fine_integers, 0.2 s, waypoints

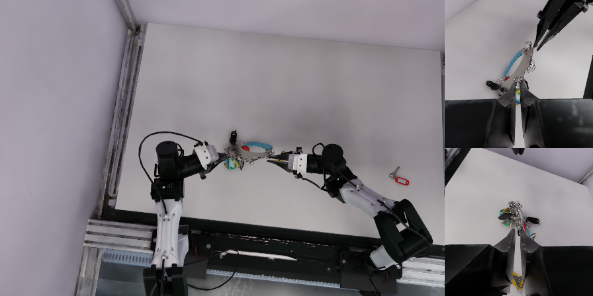R 285 48 142, 1 99 -12, 94 3 33, 3. L 265 202 193, 48 -85 -22, -87 -49 3, 3. Camera 11 173 1369, 23 3 -97, 11 -99 0
28521,4836,14173,-11092,-15561,-13835,284,26489,20212,19304,17795,-10116,14044,276

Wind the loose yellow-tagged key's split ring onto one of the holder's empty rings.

28967,5430,16530,-11189,-14796,-13484,0,26517,20202,19309,17797,-10106,14033,202
